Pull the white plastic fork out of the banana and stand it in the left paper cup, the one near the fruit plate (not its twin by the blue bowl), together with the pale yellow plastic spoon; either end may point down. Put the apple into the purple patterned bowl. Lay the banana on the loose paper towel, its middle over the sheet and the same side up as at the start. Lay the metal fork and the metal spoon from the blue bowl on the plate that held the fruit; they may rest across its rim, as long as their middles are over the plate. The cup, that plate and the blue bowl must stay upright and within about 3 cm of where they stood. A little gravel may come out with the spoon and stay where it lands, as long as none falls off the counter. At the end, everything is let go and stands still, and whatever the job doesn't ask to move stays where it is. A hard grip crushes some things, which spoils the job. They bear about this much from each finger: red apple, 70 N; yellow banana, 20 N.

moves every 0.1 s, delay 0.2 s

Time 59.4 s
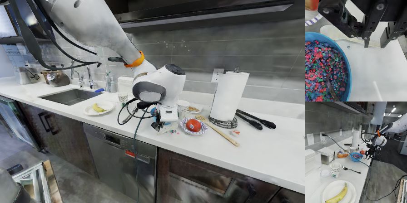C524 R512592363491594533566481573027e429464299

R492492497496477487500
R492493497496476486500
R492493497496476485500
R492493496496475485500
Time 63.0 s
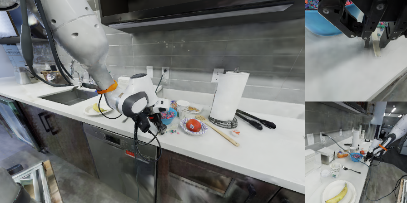C524 R515600366531593518449500586027e430465303

R498503498499500501473
R498503498499500501473
R498503497499500501476
R499504495499501501485
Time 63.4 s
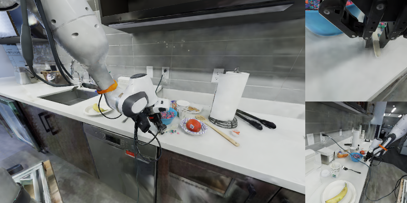C524 R515600366531593519449500586019e430465303

R500504495499501501491
R500504495499501501491
R499504495499501501491
R499504495
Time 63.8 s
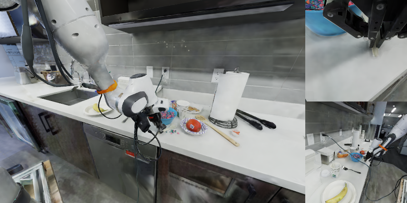C524 R515600366531593519449500586009e429465303

R499504495
R499504495
R499504495
R499504495
R499504495
R499504495
R499504496
R499504496
R499504496
R499504496
R499504496
R495502490
R490500485
R486498480
R482496475499502502491
R479492471
R477489470
R478482471499502501491
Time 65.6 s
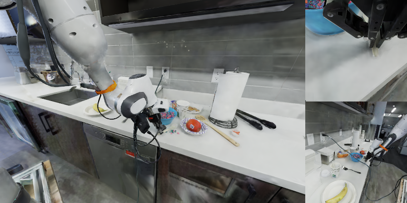C524 R514600364531593518450500586009e429465302

R481476472
R486467476
R491459480500502500491
R494453487
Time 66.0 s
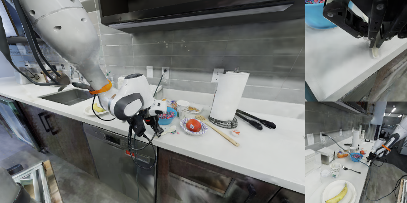C524 R511599357531594517451500587009e425462298

R495450492
R493446502
R492443511
R488443523501500503491
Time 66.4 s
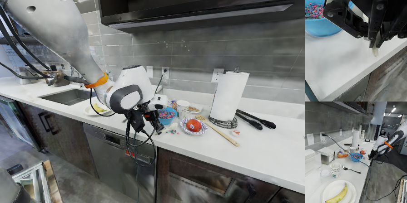C524 R511591354531594516452501588009e419460293

R484443533501500505491
R479448538501501508491
R476452540500503510491
R473457539500505513491
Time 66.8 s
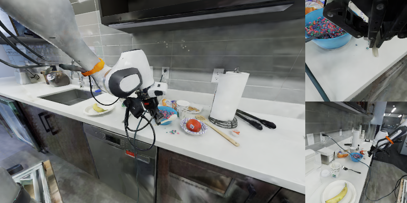C524 R509578359529595515451501587009e412458289

R471459539499506515491
R469461539499508516491
R468463540499508517491
R468466542498509517491
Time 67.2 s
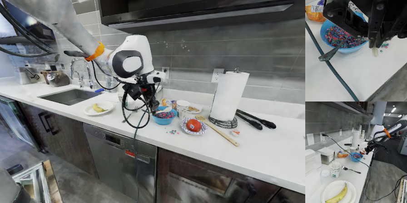C524 R503569369518598513453497588009e410457289

R468468543498509518491
R469470544498509518491
R469471544498509518491
R468471544498509518491
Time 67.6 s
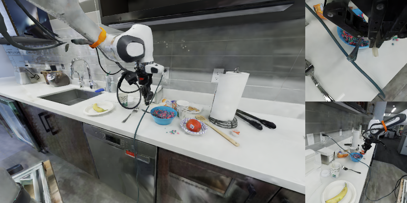C524 R494561379503600509460492591009e412458292

R467471545498509519491
R467470545498509519491
R467470545497509519491
R466470545497509519491
